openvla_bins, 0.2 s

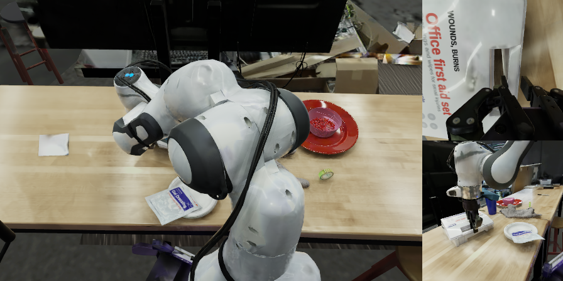R -179 3 1098, 7 47 88, -35 84 -42, 29. Camera 908, 0 -63 -78

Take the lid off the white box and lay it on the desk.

128 128 128 128 128 128 0
